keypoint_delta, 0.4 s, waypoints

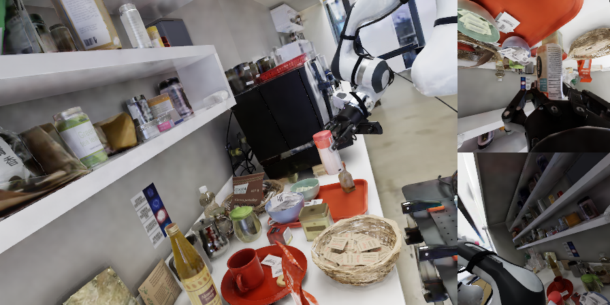R 222 315 1013, -85 43 -30, 32 -3 -95, 60. Camera 551, -8 20 98, 93 37 0

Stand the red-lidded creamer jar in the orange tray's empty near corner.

R510611490511496458487500535
